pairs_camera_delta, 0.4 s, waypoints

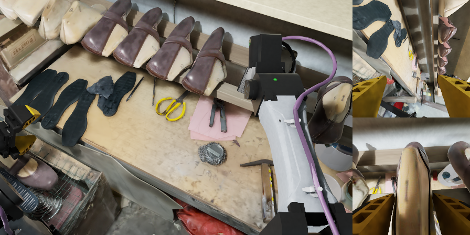R 225 -72 710, 36 -11 93, 86 42 -28, 67. L -373 24 749, 60 -34 72, 41 -65 -64, 92. Camera 814, 1 -60 -80

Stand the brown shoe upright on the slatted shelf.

R: position x=-2 y=+5 z=+3 rotation rx=-0.9 ry=-0.7 rz=+0.0 grip=-41 | L: position x=+0 y=+0 z=+0 rotation rx=-0.1 ry=+0.0 rz=+0.0 grip=+1
